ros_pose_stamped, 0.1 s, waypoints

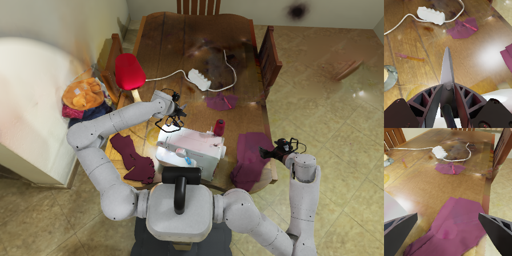R 357 -413 267, 73 31 -61, 38 -92 -2, 89. L 500 55 321, 48 -23 -84, -42 -91 1, 24. Camera -182 -26 1272, 53 0 -85, 5 -100 3
right_pose: {position: {x: 0.3573, y: -0.4128, z: 0.2666}, orientation: {x: -0.882, y: -0.171, z: -0.430, w: 0.093}}
right_gripper: {position: 0.0894}
left_pose: {position: {x: 0.5004, y: 0.0554, z: 0.3211}, orientation: {x: 0.938, y: -0.207, z: 0.272, w: 0.063}}
left_gripper: {position: 0.0243}

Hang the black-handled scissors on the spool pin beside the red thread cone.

left_pose: {position: {x: 0.4952, y: 0.0307, z: 0.3254}, orientation: {x: 0.934, y: -0.209, z: 0.284, w: 0.063}}
left_gripper: {position: 0.0000}
